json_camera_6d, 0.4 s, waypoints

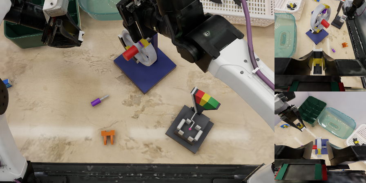R -7 -177 665, -57 -46 68, 75 -63 20, 54. L -160 -148 764, 91 20 37, -5 92 -39, 30. Camera 848, -1 -33 -94
{"right": {"position": [-0.007, -0.177, 0.665], "rotation": [-0.340, -0.627, -0.701, 0.749, -0.631, 0.202], "gripper": 0.054}, "left": {"position": [-0.160, -0.148, 0.764], "rotation": [0.421, -0.335, -0.843, -0.048, 0.920, -0.390], "gripper": 0.030}}

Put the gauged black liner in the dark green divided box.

{"right": {"position": [-0.008, -0.178, 0.661], "rotation": [-0.330, -0.619, -0.712, 0.741, -0.637, 0.211], "gripper": 0.054}, "left": {"position": [-0.187, -0.202, 0.792], "rotation": [0.332, -0.369, -0.868, 0.061, 0.927, -0.370], "gripper": 0.015}}
